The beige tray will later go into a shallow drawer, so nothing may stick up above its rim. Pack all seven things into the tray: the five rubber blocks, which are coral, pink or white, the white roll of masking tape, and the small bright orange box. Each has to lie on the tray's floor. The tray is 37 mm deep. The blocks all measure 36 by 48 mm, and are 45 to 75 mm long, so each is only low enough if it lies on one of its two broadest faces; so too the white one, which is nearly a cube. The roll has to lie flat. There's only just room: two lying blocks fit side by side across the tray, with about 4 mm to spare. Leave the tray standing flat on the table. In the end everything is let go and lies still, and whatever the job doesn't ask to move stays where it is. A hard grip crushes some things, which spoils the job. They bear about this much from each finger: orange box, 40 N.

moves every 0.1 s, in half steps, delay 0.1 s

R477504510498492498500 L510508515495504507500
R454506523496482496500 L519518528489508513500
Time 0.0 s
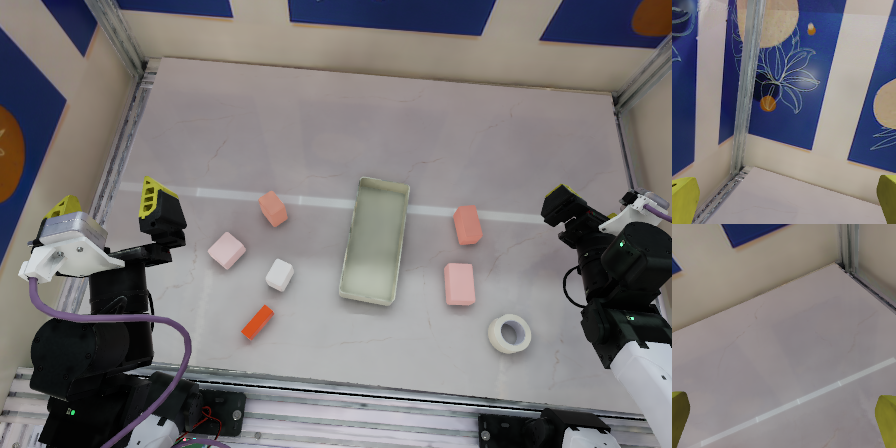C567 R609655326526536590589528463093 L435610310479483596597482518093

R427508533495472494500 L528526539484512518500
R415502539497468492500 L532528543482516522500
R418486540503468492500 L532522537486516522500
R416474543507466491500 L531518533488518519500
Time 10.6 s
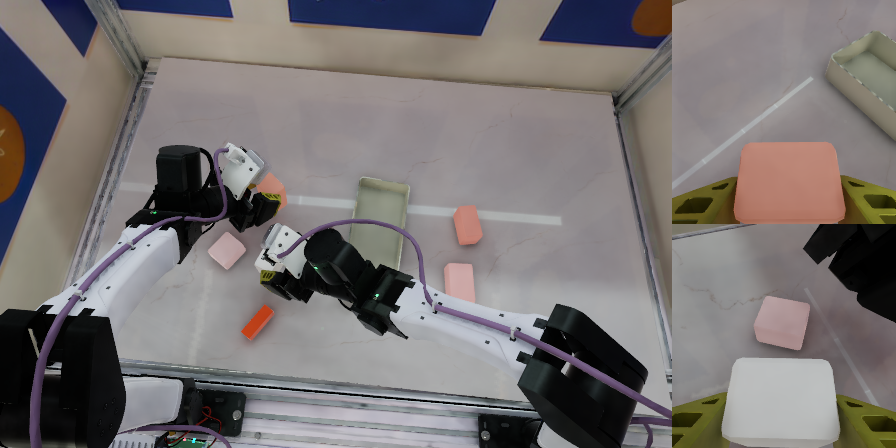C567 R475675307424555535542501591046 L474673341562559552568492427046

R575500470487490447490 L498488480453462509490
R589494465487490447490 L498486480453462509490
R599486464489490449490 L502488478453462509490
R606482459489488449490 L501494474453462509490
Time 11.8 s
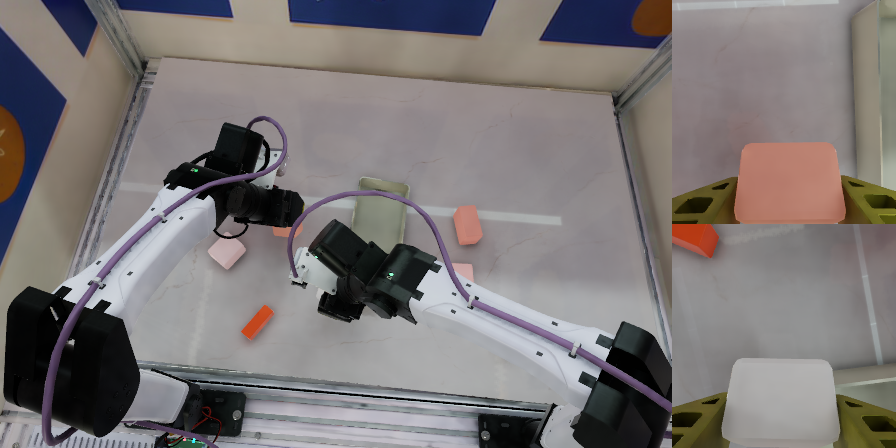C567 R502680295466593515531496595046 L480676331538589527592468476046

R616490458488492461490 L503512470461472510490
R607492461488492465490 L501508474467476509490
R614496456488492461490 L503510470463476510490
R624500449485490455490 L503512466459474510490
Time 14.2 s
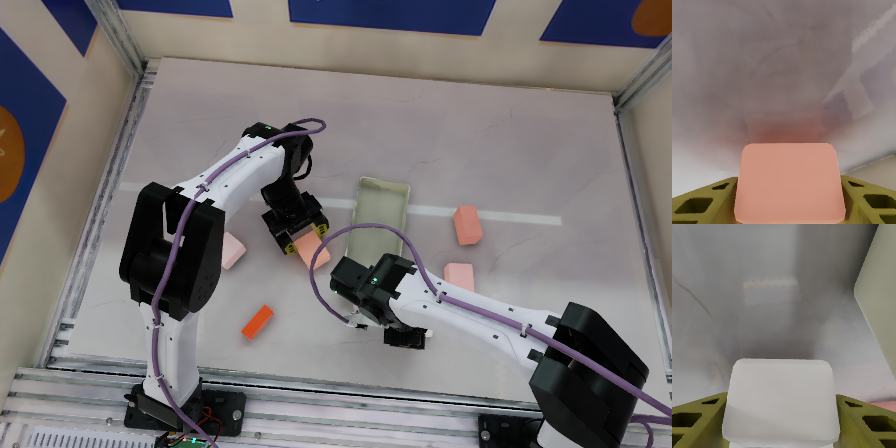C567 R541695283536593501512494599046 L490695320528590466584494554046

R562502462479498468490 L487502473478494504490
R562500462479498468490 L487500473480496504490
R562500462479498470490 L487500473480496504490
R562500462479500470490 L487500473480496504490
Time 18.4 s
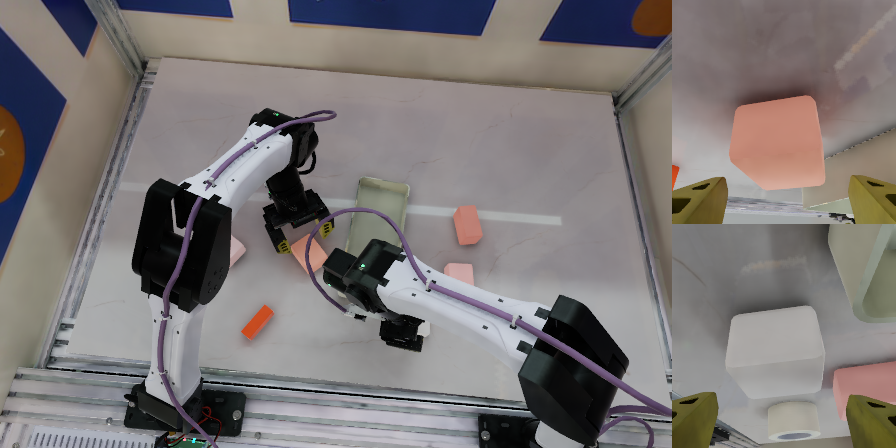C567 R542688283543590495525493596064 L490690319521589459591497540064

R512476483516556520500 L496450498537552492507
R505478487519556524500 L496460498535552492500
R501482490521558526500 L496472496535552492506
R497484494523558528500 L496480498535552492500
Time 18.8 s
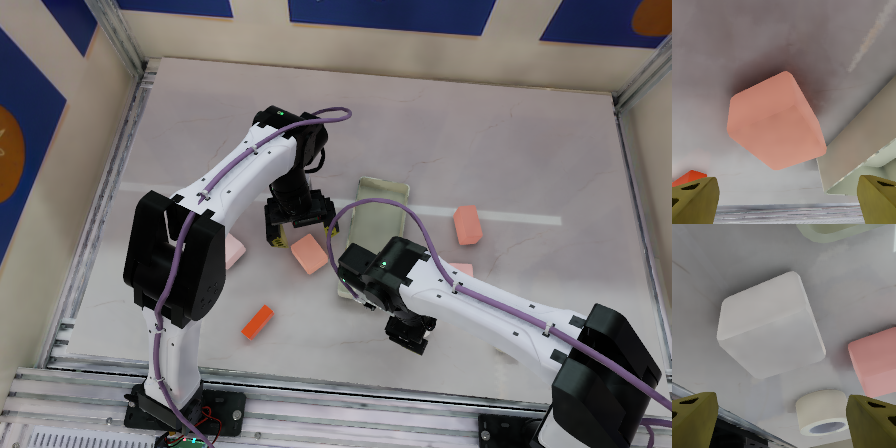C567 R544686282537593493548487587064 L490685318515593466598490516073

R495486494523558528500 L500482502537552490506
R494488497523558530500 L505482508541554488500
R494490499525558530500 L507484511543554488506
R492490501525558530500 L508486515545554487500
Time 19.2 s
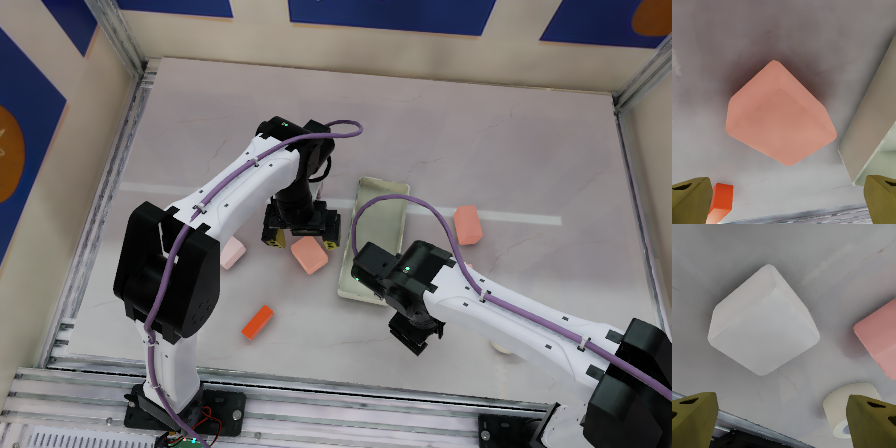C567 R545685281529596496568483571064 L490685316510596473599487490080

R490490503525558530500 L510488521545552485500
R488492505525558532500 L512490523547552485500
R488494505525558532500 L512490523547552485500
R488494505527556531500 L512490521545552485500
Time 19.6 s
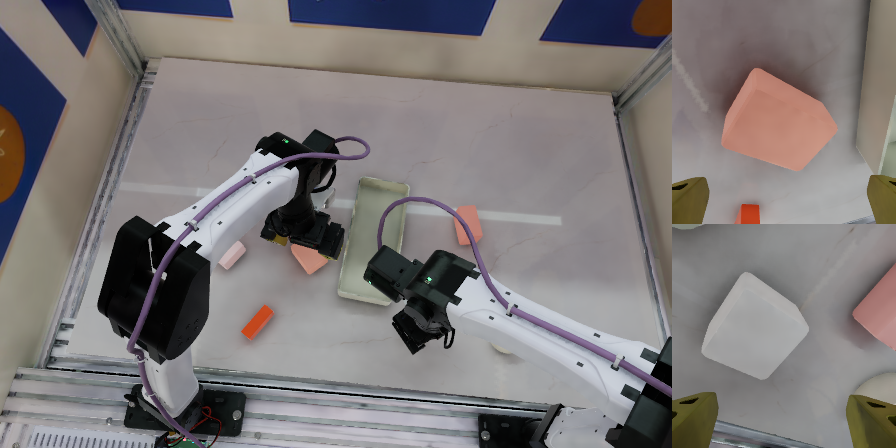C567 R546685281520598501585482550064 L490686315508598483592486464083

R487494507527556533500 L514488523547552485500
R485494508527556533500 L515488525547552485500
R483494510527556533500 L517488524547554485500
R481496512529556533500 L517488528547554485500
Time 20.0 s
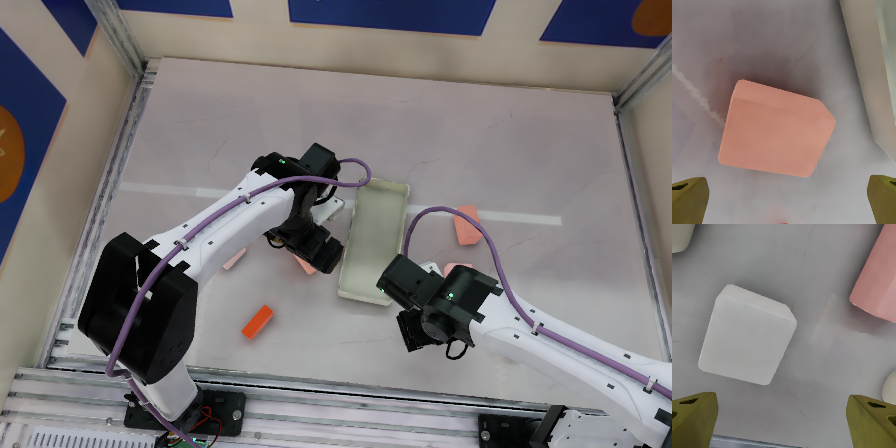C567 R547686280512599507596486525064 L490687314509599494580489441083

R485498514529556531500 L517488526545554485500
R487498511529556529500 L515490525545552485500
R485492514524540524500 L515484525537538486500
R485488516520526518500 L517480526531524487500
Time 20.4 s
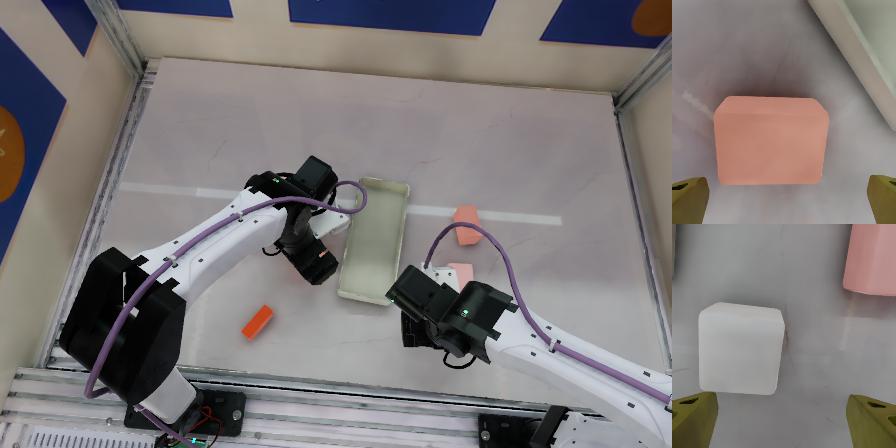C567 R547688279507599514600493500064 L490690313512599502563494422083

R486486518516514515500 L517476528527514487500
R489486515513508513500 L515476525523508490500
R491488511513506511500 L512476521519504490500
R491488511513504511500 L512476519519502490500
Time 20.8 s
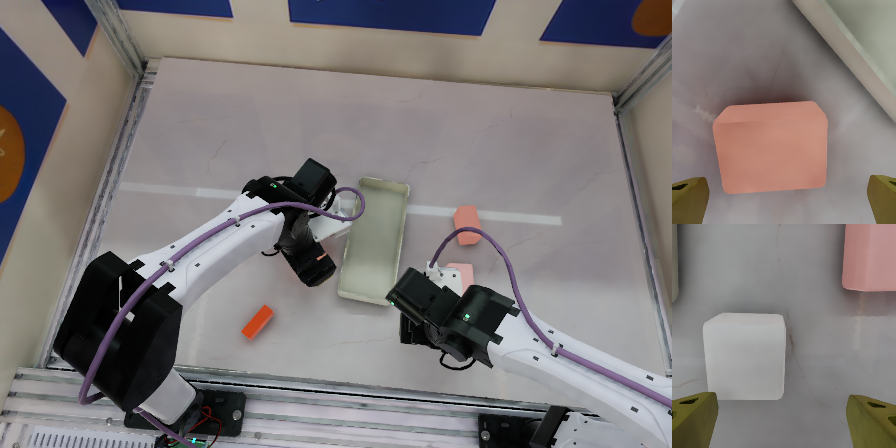C567 R546688280505599517600497492064 L490690314513599505557497418083

R493488509511502509500 L512478517517502490500
R495492507507502505500 L509486513511502493500
R498498504 L507496509506500495500
L505502506
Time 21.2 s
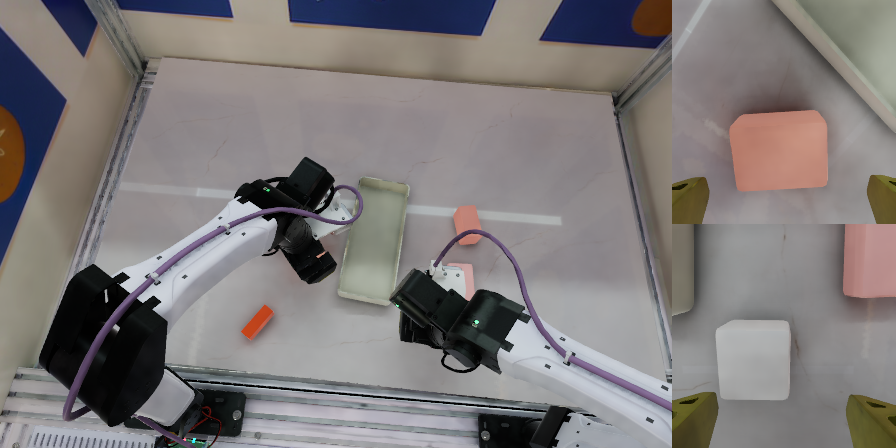C567 R546686281502598521600501490064 L491686316517598512556501417083

L500504502
hold
L500504498
L498504498
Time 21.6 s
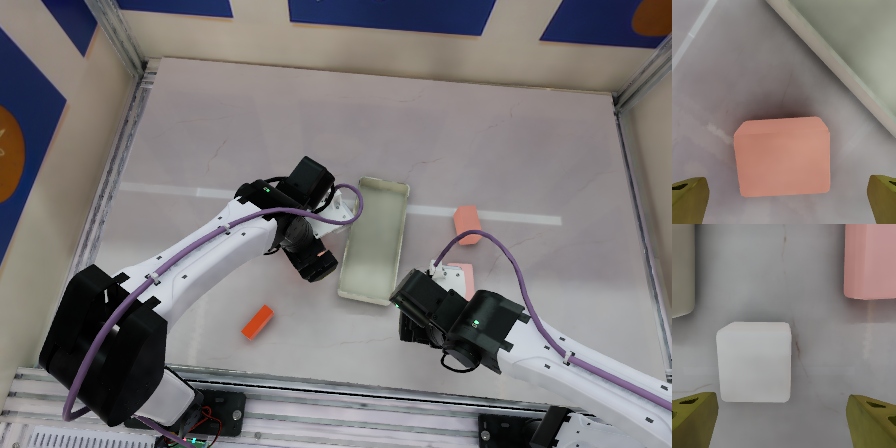C567 R546686281501598521600501490064 L492686316518597513556501417083

L498504498
L498504498
L498504498
L498504498
L498504498
L498504498
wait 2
R494500503 L496502500498496502500
R488500505 L492502503498490502500
R483500510 L492506503498490502500
R479500512 L494510501498490502500
R475500515 L494516501498492502500
R472498517 L496520502498494500500
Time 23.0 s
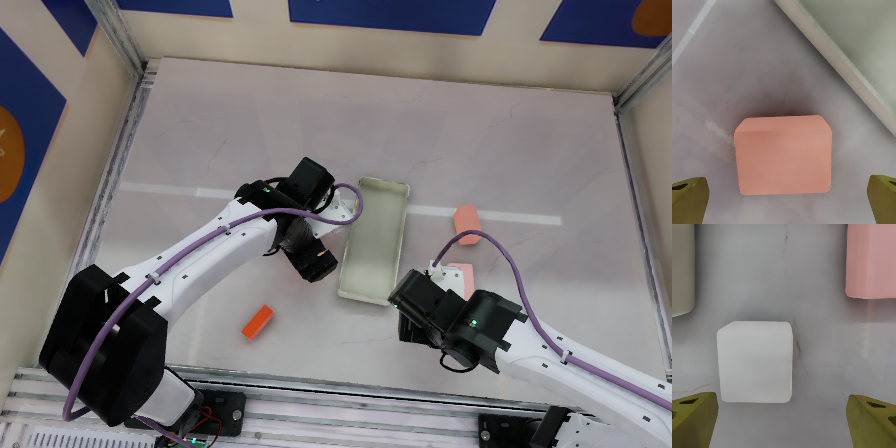C567 R545686281502598521600500491064 L491687316517598513558501419083

R474504517 L500520504
R479512514 L503520508
R483516512 L503520508
R485518510 L503522508
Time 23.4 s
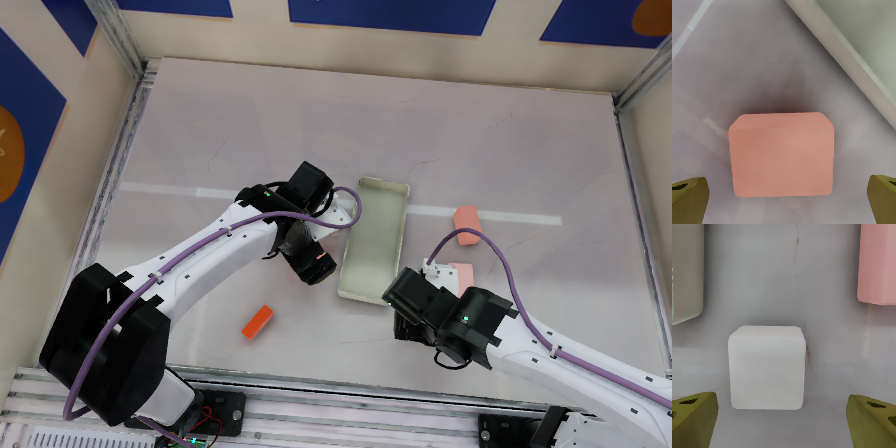C567 R544687282502598521600500491064 L491689316517598513559501419083

R489522507 L501522508
R492528505 L501520508
R496532502 L503518508
R496532502 L503518508
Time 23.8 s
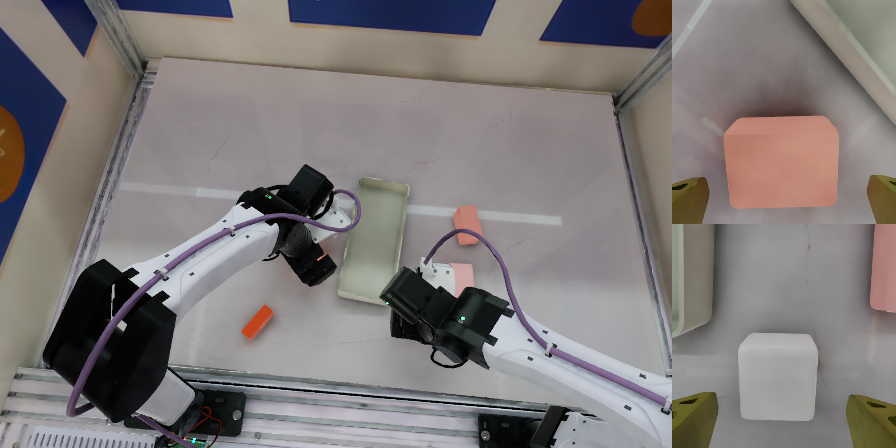C567 R542689283500598522600502491064 L491691316517598513559501419083

R496528502 L501518508
R496524502 L501516506
R496520502 L501512506
R496516502 L501510506
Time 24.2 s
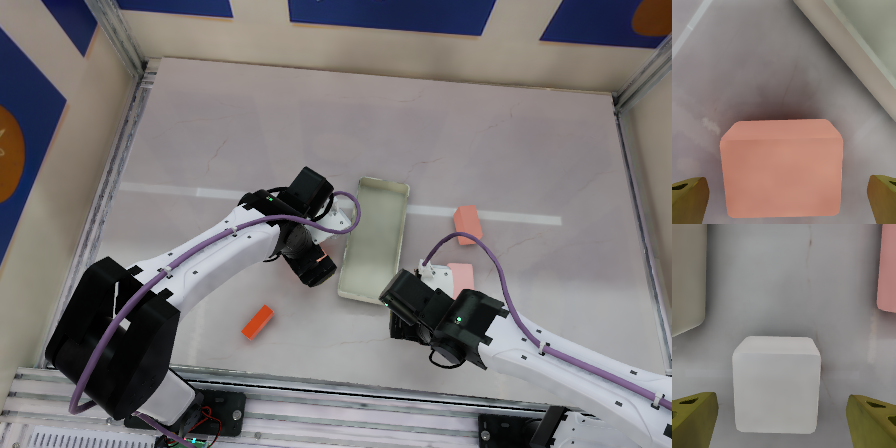C567 R542691283500598522600502491064 L491693316517598513559501419083

R498516500 L501508506
R498514500 L501508506
R498514500 L501508506
R500512500 L500508504
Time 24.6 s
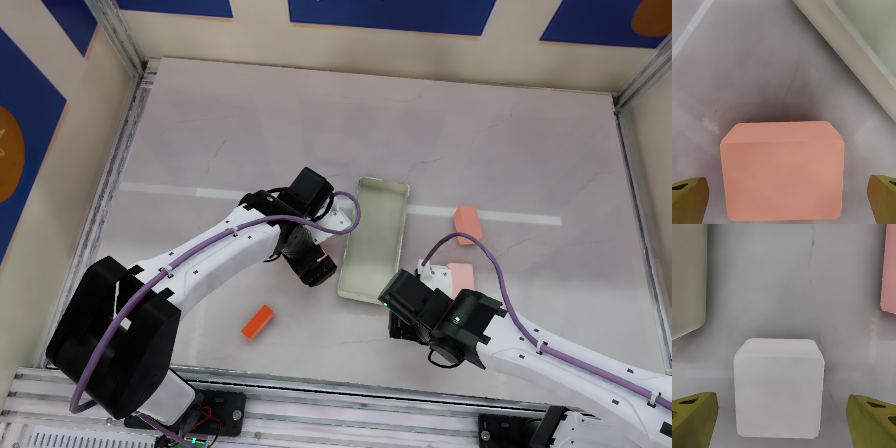C567 R542692283501598522600501491064 L491693316517598513559501419083

R498506500 L500504504
L498500504
hold
hold
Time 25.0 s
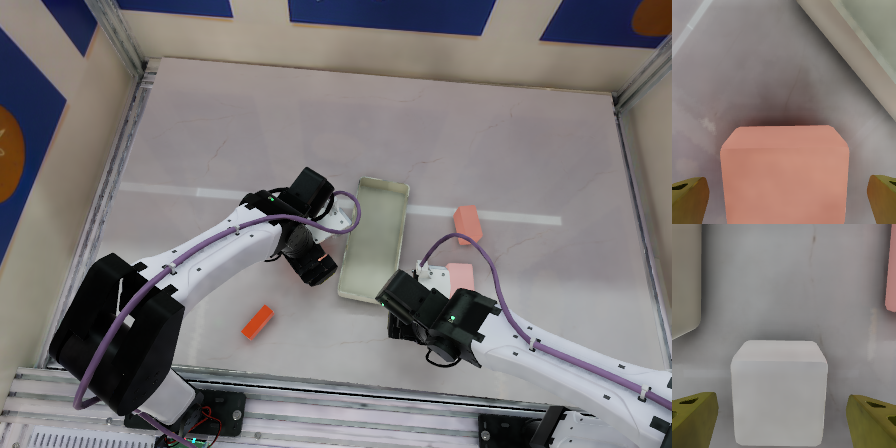C567 R542693283501598521600501490064 L491694317517598513560501420083

hold
hold
hold
R500500500500500500465 L500500500500500500464
R500500500500500500465 L500500500500500500464
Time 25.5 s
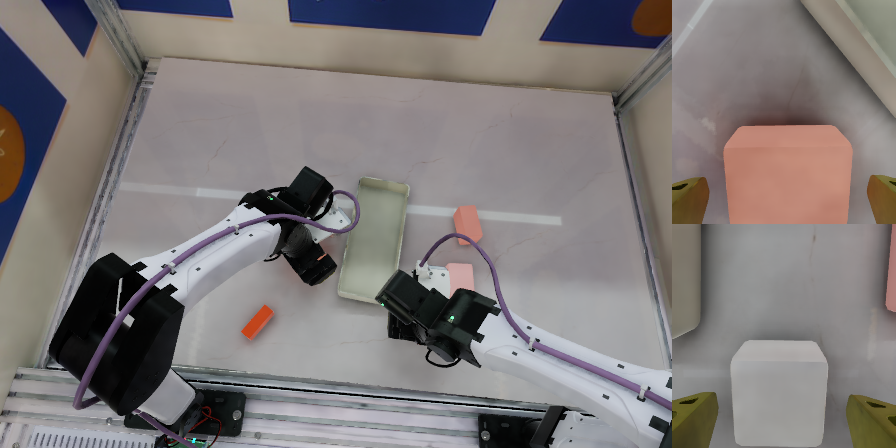C567 R542693283502598521600501490056 L491694317517598513560501420075

R500500500500500500483 L502500500500500500481
R502500500500500500488 L500500500500500502486
R502500500500500500488 L500500500500500500487
R502500500500500500488 L502500500500500500487
L504484502500502500490
L504468504502504500490
L502456502
L502442502
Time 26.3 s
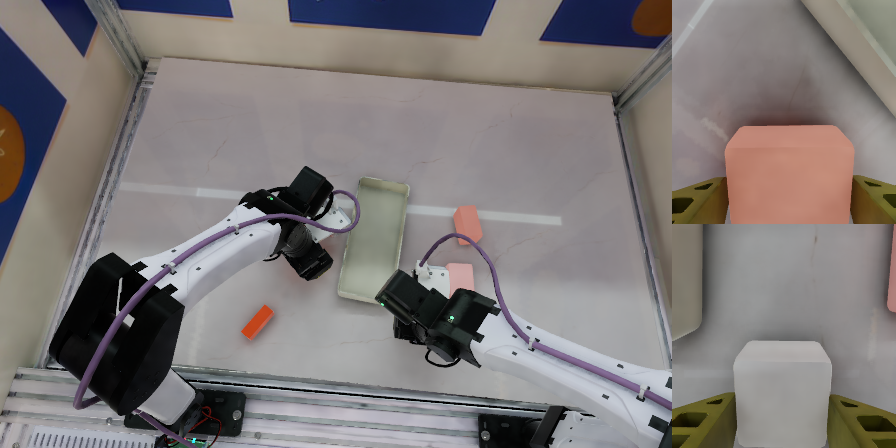C567 R542693283501598521600501490042 L491694317517598513560501420061

R500470502 L498436502504512500490
R496440502502498502490 L494432503506520499490
R494440505 L496440502508520499490
R497424510504484500490 L494436503510522499490
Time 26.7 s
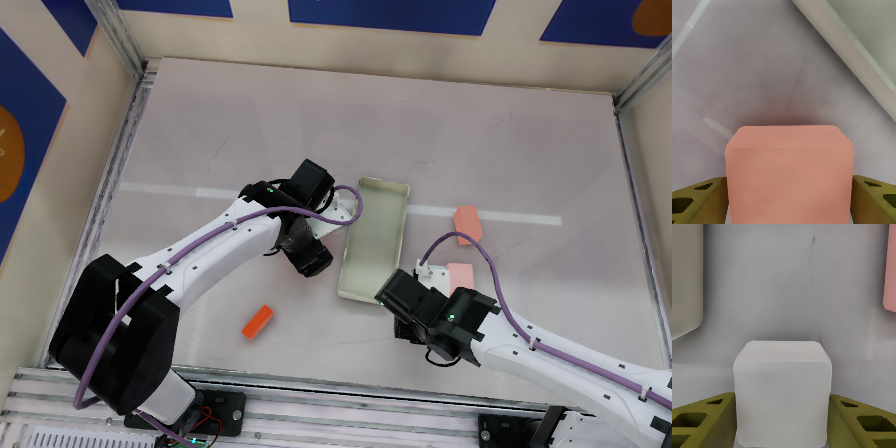C567 R542692283502598521600500490042 L491690317516598512558501419061

R505418512504468496490 L494430503510526497490
R505412526505454493490 L491424507512530497490
R504412538505448491490 L487422509512532497490
R504418556507444491490 L485424508512534497490
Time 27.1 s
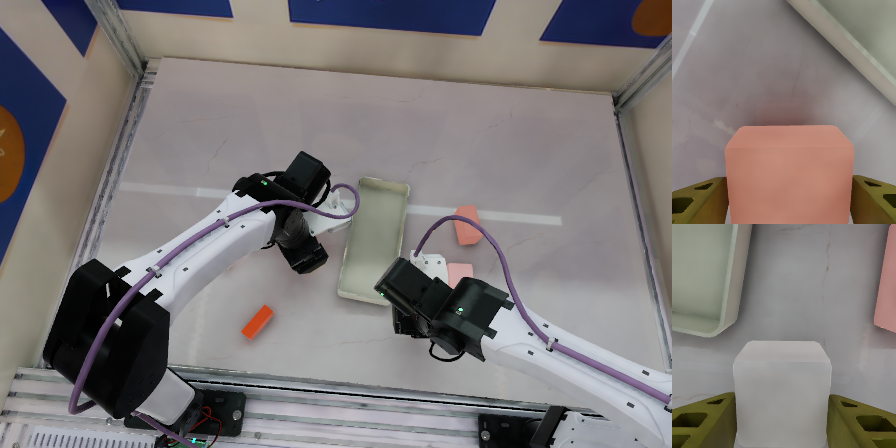C567 R540682286499597523600500503041 L489686318515598512549503413061

R500426564507442489490 L484426504510536495490
R497442573505440487490 L484430502510536495490
R494456577503438486490 L486432499510534495490
R495474555499452488490 L494438497509528493490
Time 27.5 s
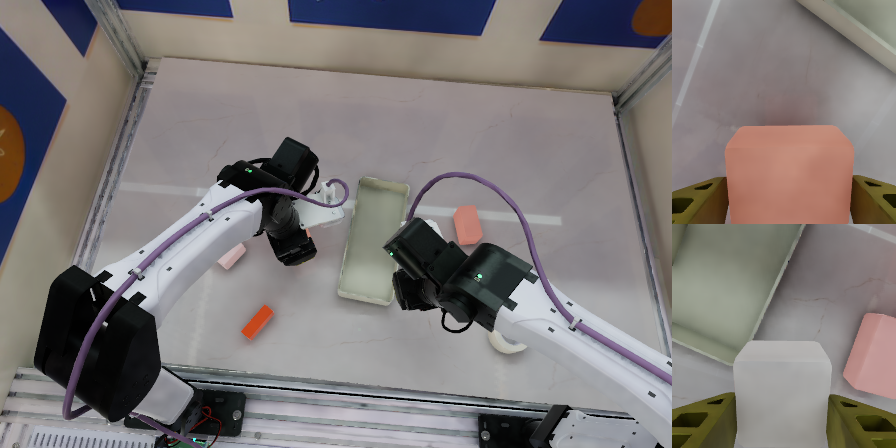C567 R539672298496596528596496527041 L485681320515598513538506408061

R492476557499452492490 L494440497507528493490
R486476562499450494490 L492440499507530491490
R486476558500456498490 L494440501507526491490
R483480566500454498490 L492442499509526491490
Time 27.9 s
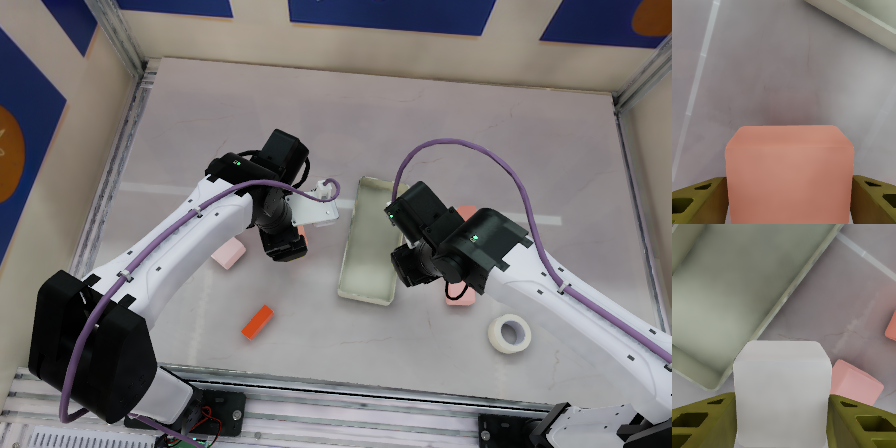C567 R539670308497596528589489545041 L483678321516598513528508404061

R479482570500450498490 L494444497509528493490
R476484563500456500490 L496446496509526493490
R479490566500454500490 L494444499509528491490
R477492571500450500490 L492442499509530491490
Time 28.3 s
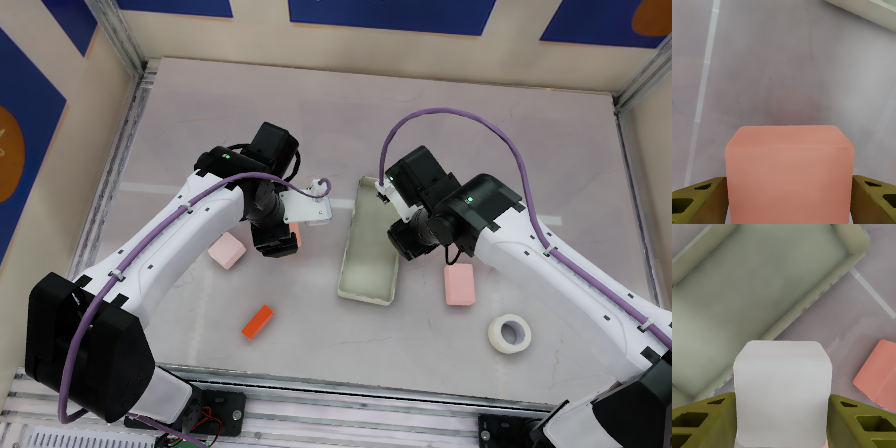C567 R537669319496596529578485560041 L480676322516598512520509402061

R476490561500456502490 L494444497509526491490
R478498564502454500490 L496446496509528491490
R477502567502448500490 L496450496509530491490
R473508575504442500490 L494450499511532493490
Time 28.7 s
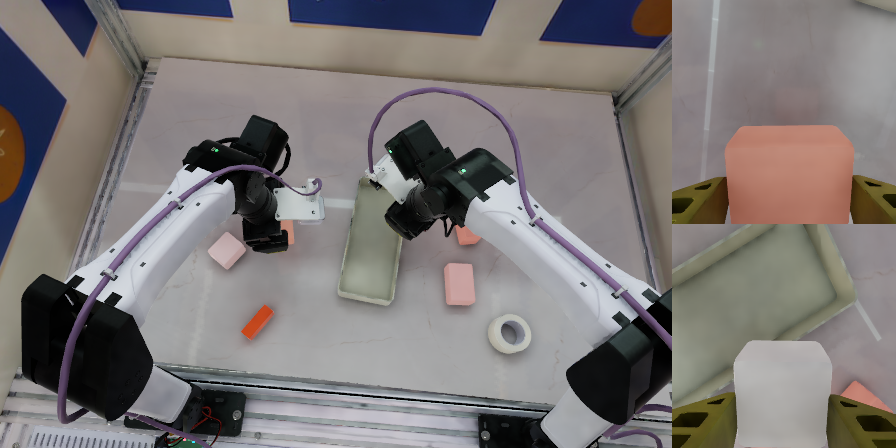C567 R536670329493596529565482574041 L478674323518598512510510401061

R477514571504442500490 L494450499511532493490
R481510548502452502490 L500452496509528493490
R476508541504454504490 L503454494509528491490
R474506537505456506490 L505458493507526491490
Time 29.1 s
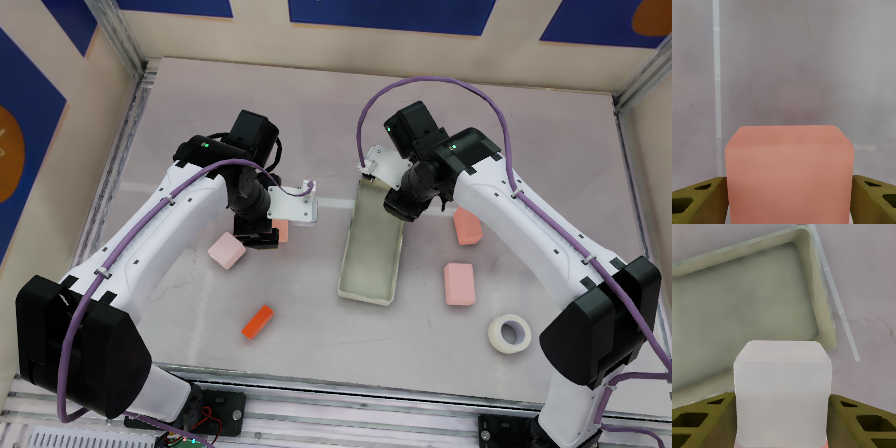C567 R535674338492596527547480586041 L476673324518598512499513401061

R474508539507460507490 L505462491507524491490
R476506537507468509490 L505462491507520491490
R479504530505472510490 L505464491507518491490
R479504526505476512490 L505464491505518491490
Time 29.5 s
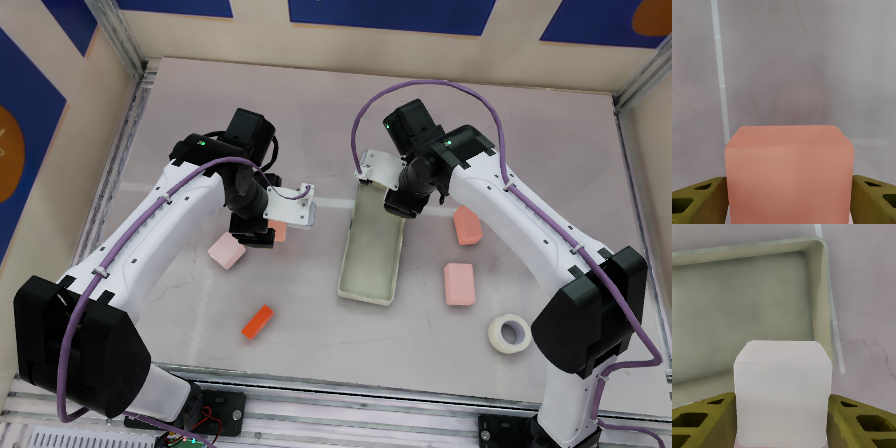C567 R534677340490596525533479592041 L475673325519597512491514401061

R478504522505478512490 L505466491505516491490
R480508522505480512490 L507466491505516491490
R482514518503480510490 L507466491505516491490
R485518514501482508490 L507468489505516491490
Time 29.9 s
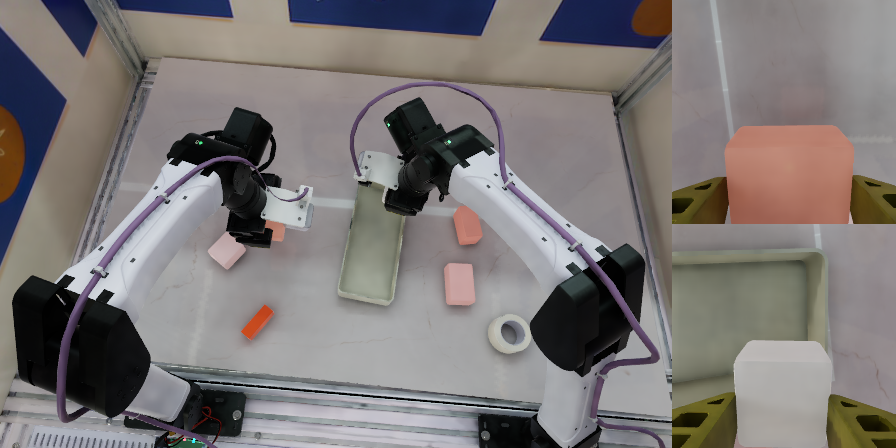C567 R533678342488596526525477594041 L475673325520597512486515402061

R487518511499484508490 L507468489505512491490
R487514509499488510490 L507468489505510491490
R487512509499490510490 L507468489503508492490
R487510509499492510490 L507468489503508492490
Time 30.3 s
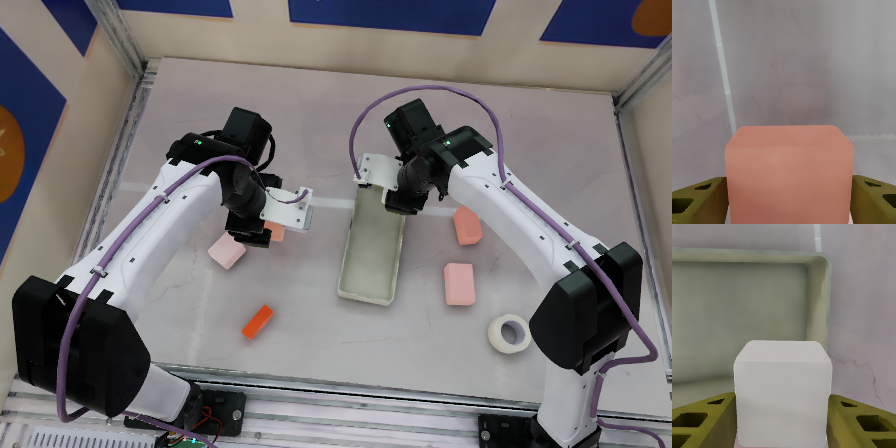C567 R533679343488596526521477595041 L475673325520597512483515403061

R487506509499494510490 L507470491503506494490
R489506507499496510490 L505474493504504496490
R490504505499496506490 L504482498
R492500503 L502492500
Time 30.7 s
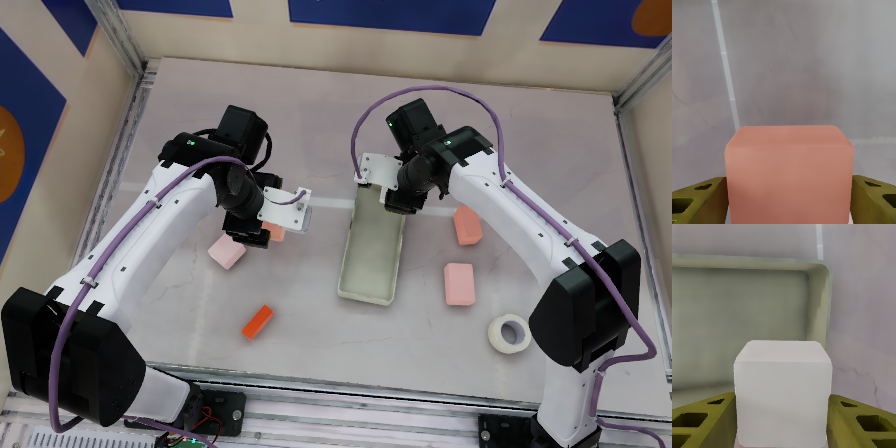C567 R532680343484595525520478596041 L475669324524596513481517403061

R494500501
R498496500
R498494502
R500494502
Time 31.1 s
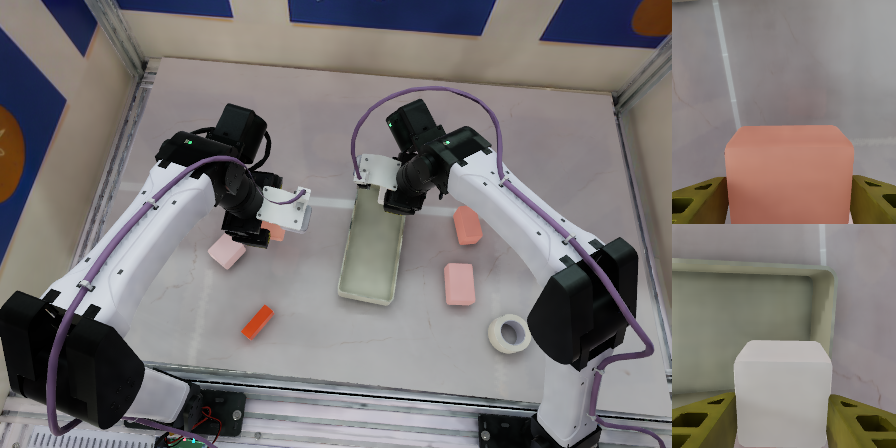C567 R532681343483595524519479596041 L475669323524596513481518403061

R500492502
R498492502
R500492502
R500494502 L500504502
R500494500 L500504502
R500496500
R500496500
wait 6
R500498498502502498490
R498498496503502494490
R500504498503502494490
R502510498
R498520496
R498528496
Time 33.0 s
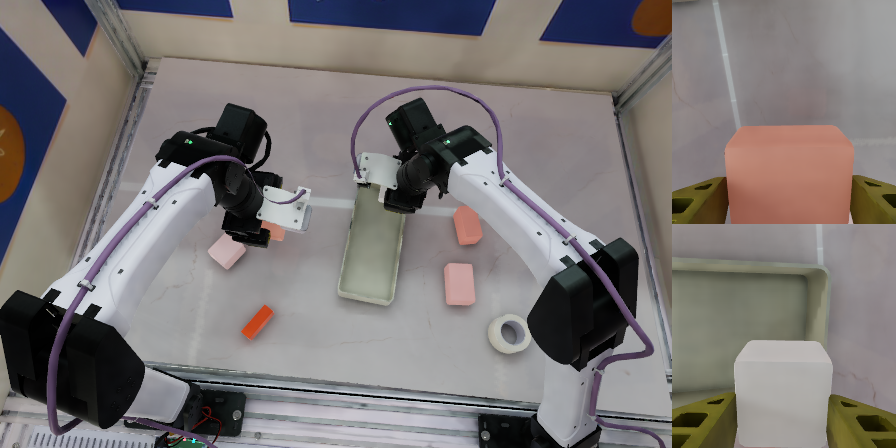C567 R532680344484595526519478596041 L475669324524596513481518403061

R502536498
R508540499
R510540503
R513538507
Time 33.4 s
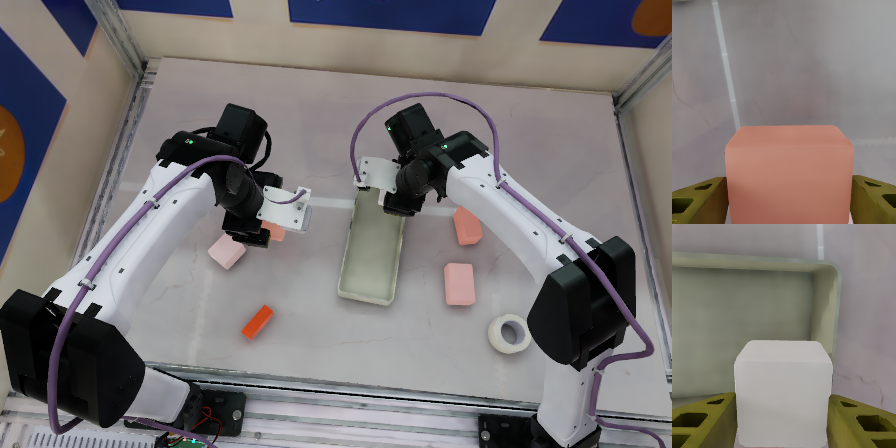C567 R532683344484595525519478596041 L475669324524596513481517403061

R511530507
R511530507
R515534507
R517534504
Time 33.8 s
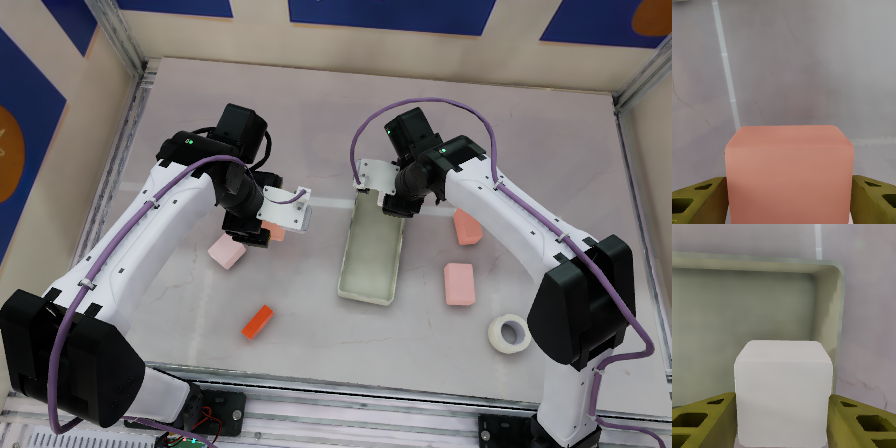C567 R532685344483595526519477595041 L475669324524596513481517403061

R517534504
R515534505
R512534503
R514536501
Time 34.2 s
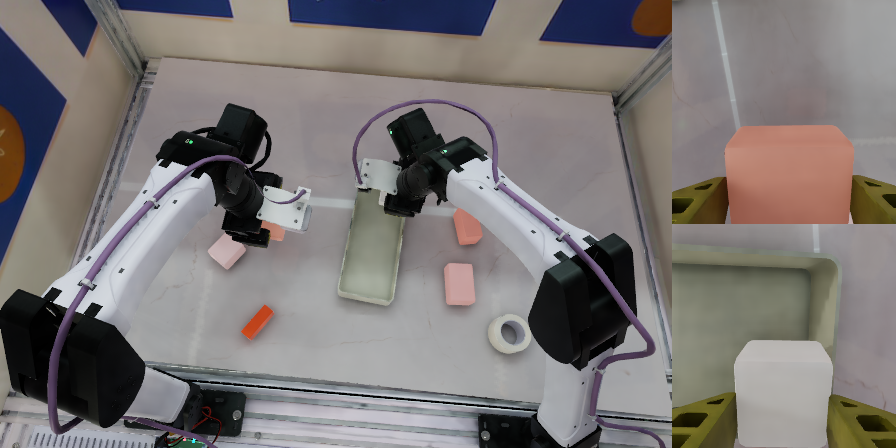C567 R533686345483595527519476595041 L475669324524596513481517403061

R514538499
R514538499
R514534499
R512532499
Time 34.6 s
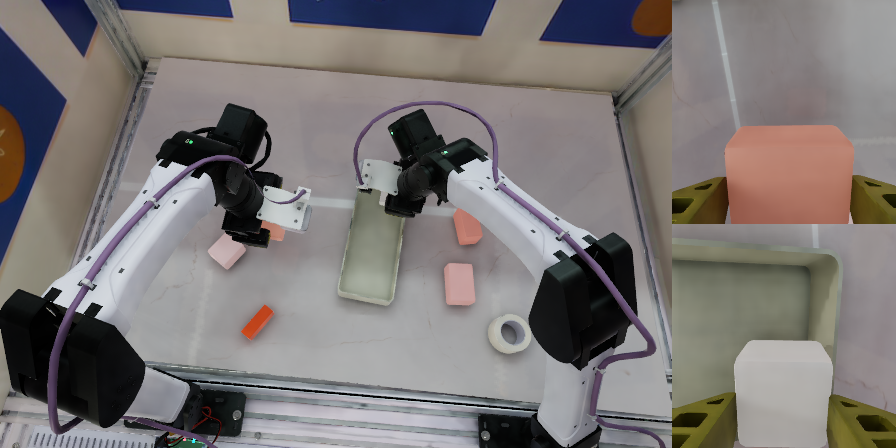C567 R533687345483595527519476595042 L475669324524596513481517403061

R512532499
R510532497
R510528497
R506518499
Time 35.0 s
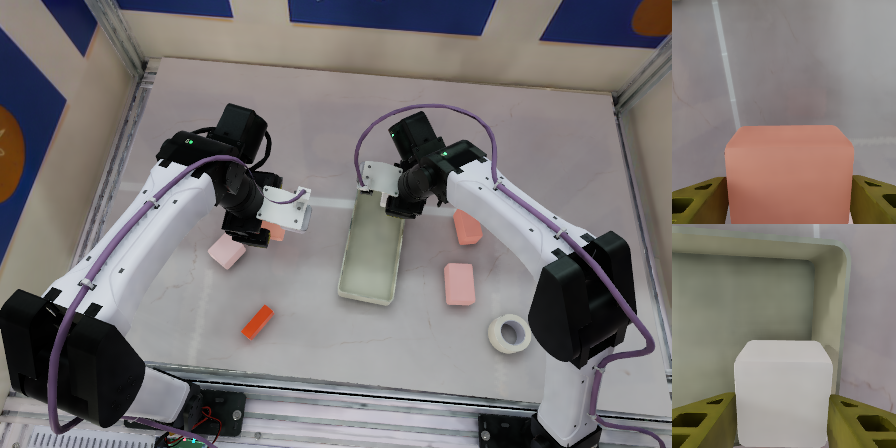C567 R534690345484595527519477595042 L475669324524596513481517403061

R502506502
hold
hold
hold
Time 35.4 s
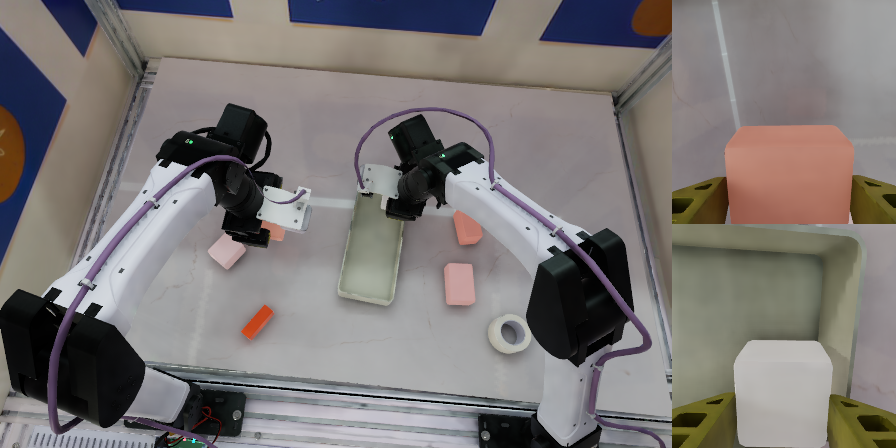C567 R534691345484595526519477596042 L475669324524596513481517403061

hold
R502500498
R504500498
R504498498
R502498500
R502496500500500502514
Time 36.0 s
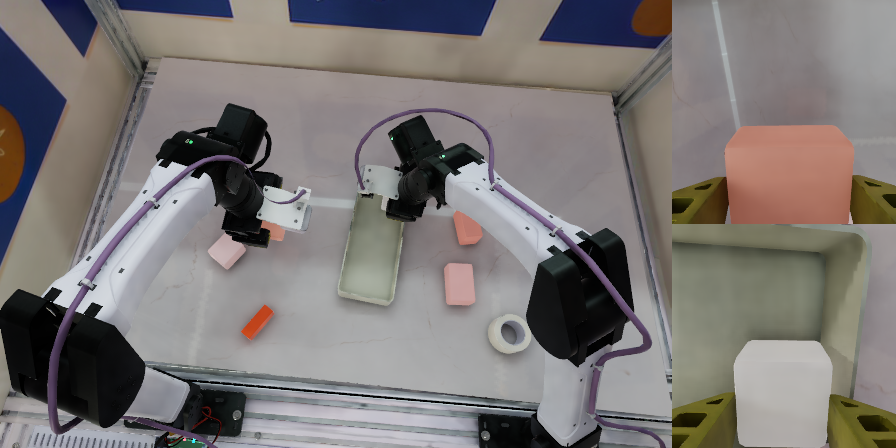C567 R535692345485595526519477596042 L475669324524596513481517403061

R502496500500500502510
R502496500500500500507
R500494500
R500494498
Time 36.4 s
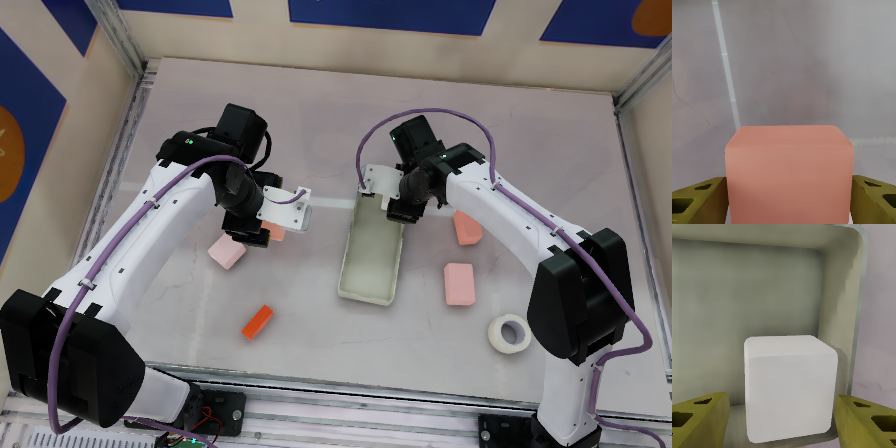C567 R535692345485595526519477595052 L475669324524596513481517403061

R498494498
R498494498
R498494498
R498474498
R498452498
R500430498500500502500
R503416494498498504500
R512416479494496505500
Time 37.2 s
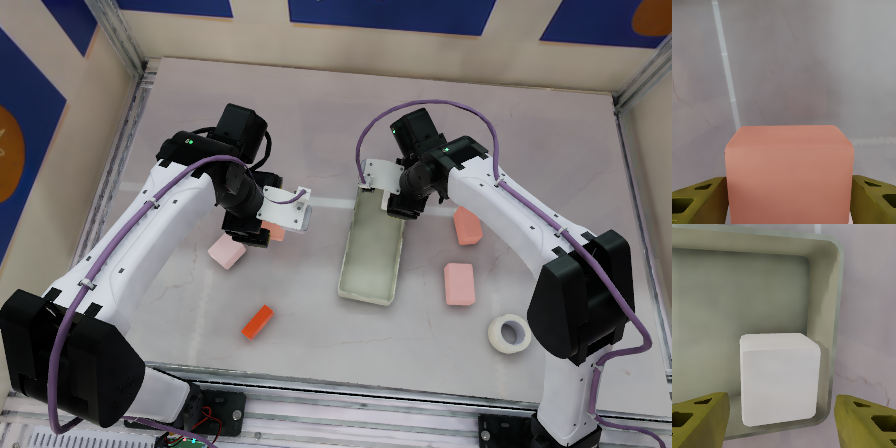C567 R535687346485595526519477595052 L475669324524596513481517403061

R523414468493496507500
R539424448491494511505
R550428433490490517505
R536444440492492517500
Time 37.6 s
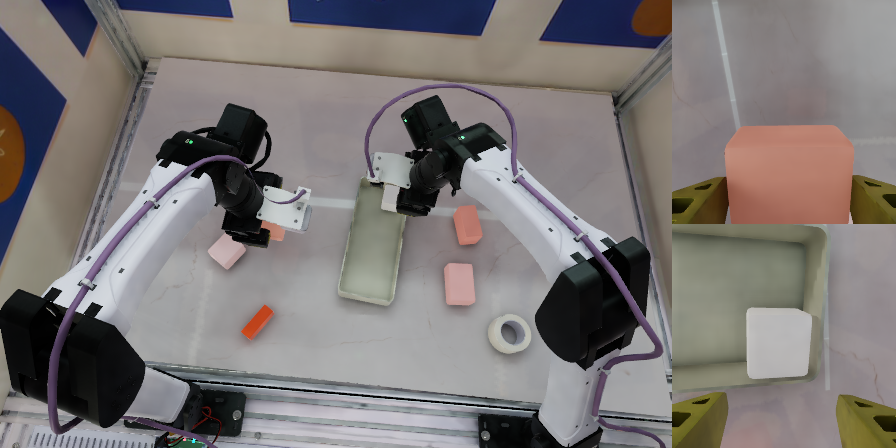C567 R538681344485596523518479596054 L475669324524596513481517403061

R535462432491490515508
R533476426489490513508
R524484435491490513500
R530474441493492515508 L523498510
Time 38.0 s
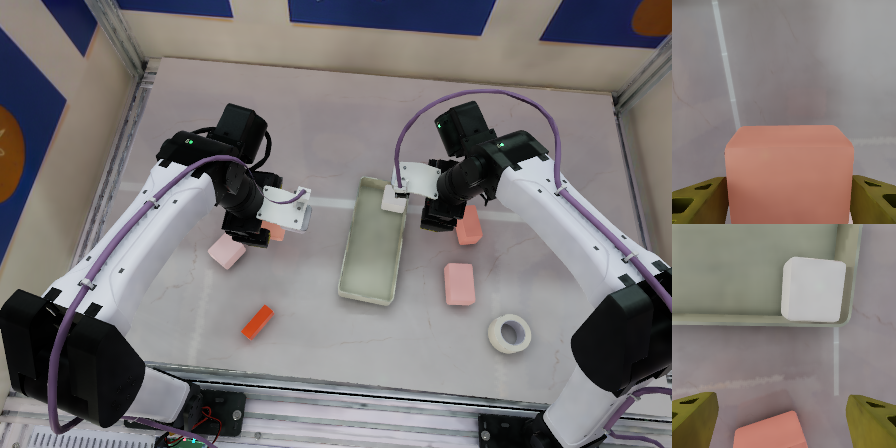C567 R547676335481596518516485598064 L475669324524596513481517403061

R538470436496492517508 L544496520
R528474443495492515505 L542496520
R525474445497492514509 L554492521
R523476445497490514508 L561486522
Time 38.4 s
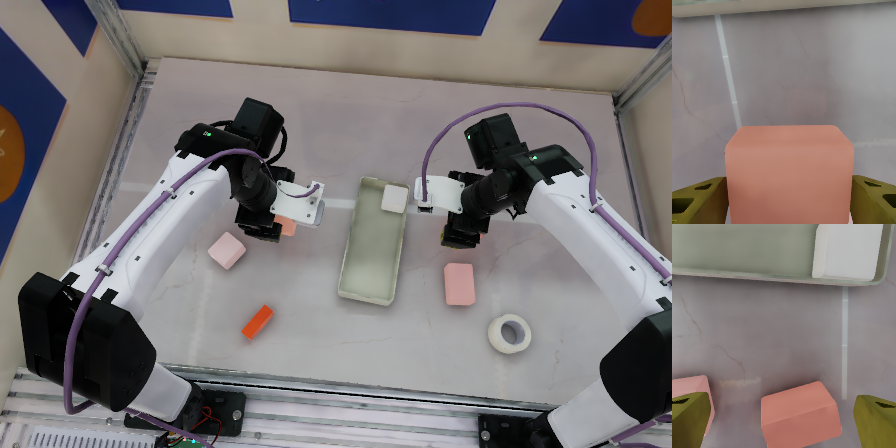C567 R555675327477596515515488598074 L481669326524596512480517404061

R524484439495490515500 L567484525
R528480443495492515508 L572488517
R528480441495492515508 L571492509494496503490
R526482437493492515505 L571492509494496505490
